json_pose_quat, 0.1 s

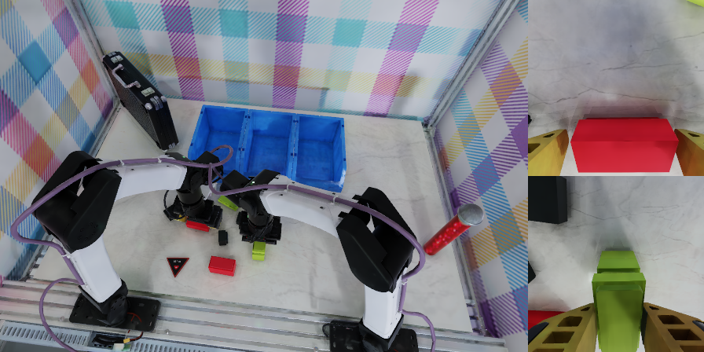R 202 -18 61, 1 0 -100, 0 -100 0, 31. L 254 162 19, -2 0 -100, -13 -99 0, 80. Camera -128 -44 833, 57 4 -82, 10 -99 2
{"right": {"position": [0.202, -0.018, 0.061], "rotation": [0.000, 1.000, -0.001, 0.004], "gripper": 0.031}, "left": {"position": [0.254, 0.162, 0.019], "rotation": [0.001, 0.998, -0.063, -0.010], "gripper": 0.080}}

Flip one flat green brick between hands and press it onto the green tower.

{"right": {"gripper": 0.023}, "left": {"position": [0.258, 0.160, 0.019], "rotation": [0.006, 0.998, -0.059, 0.000], "gripper": 0.079}}
